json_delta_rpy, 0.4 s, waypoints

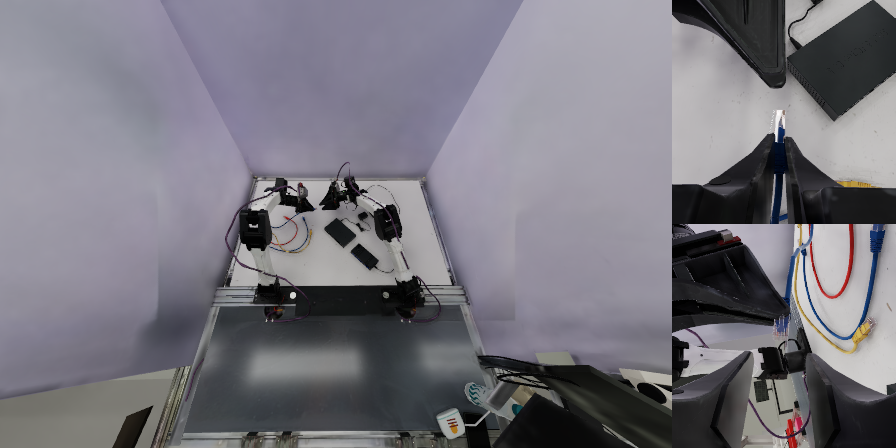R 442 85 132, -9 97 -22, 0 -22 -97, 36. L 426 142 130, 8 -93 -36, -100 -9 2, 8. Camera -171 11 954, 52 0 -86, -1 -100 -1

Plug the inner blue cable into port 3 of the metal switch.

{"right": {"position": {"x": -0.6, "y": 8.9, "z": 0.0}, "rotation": {"roll": 1.2, "pitch": -0.9, "yaw": 1.4}}, "left": {"position": {"x": -0.1, "y": 0.3, "z": 2.7}, "rotation": {"roll": 0.2, "pitch": -0.7, "yaw": 0.1}, "grip": 0.00}}
